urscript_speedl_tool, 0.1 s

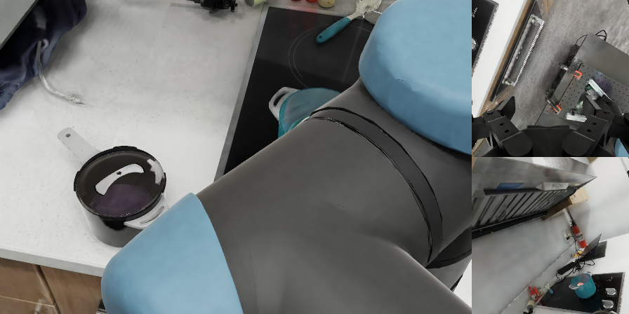R 88 471 192, -1 100 1, 27 1 -96, 85. Camera 777, 0 79 62, 100 0 0

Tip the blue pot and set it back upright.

speedl(in_tool([0.093, -0.277, 0.106, 0.10, -0.20, 0.59]), a=5)
rq_move(0)
